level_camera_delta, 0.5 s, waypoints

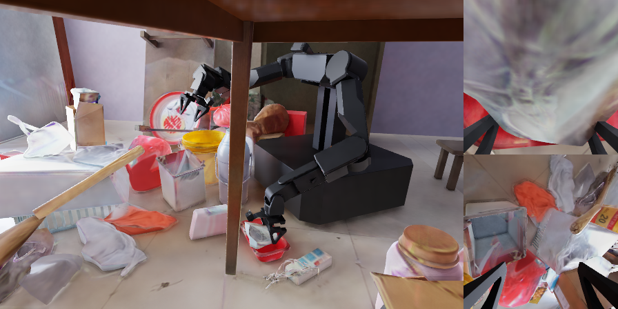R -187 270 1233, -44 85 -29, -62 -52 -58, 81. L 150 671 939, -5 100 1, -21 -2 98, 88. Camera 731, 0 34 94, 100 0 0

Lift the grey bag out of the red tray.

R511496537452522465501 L467384520504515515478
